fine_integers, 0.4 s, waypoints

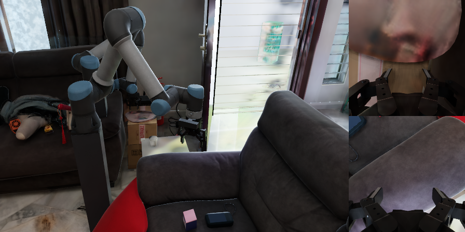R 521 -455 717, -5 -3 -100, -82 57 3, 85. L 266 556 464, 0 0 -100, -100 -7 0, 50. Camera 238 -1575 1467, 15 88 -46, 98 -17 0
52087,-45485,71685,14297,-27306,-20,8485,26632,55572,46446,22996,-21387,55,4994

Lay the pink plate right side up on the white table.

52083,-45494,71678,14299,-27304,-20,8500,27141,54401,45101,22997,-21385,102,5000
